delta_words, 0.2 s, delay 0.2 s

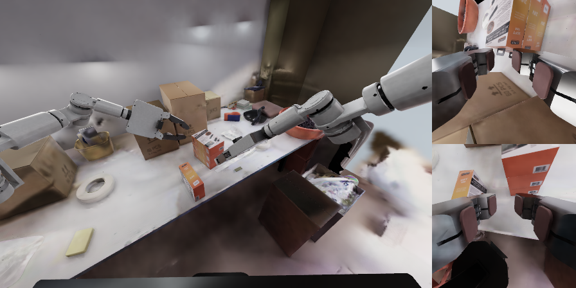R 15 495 504, -51 78 36, 75 21 62, 45. L -185 458 694, 74 57 35, -37 78 -50, 45. Base. Camera 639, -1 62 79, 100 2 0

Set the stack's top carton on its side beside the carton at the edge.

R right 5 up 2 away 11 tipaway 3 ccw 1 tipright 4 close 1 L left 2 up 4 away 9 tipaway 1 ccw 1 close 1 B500500500
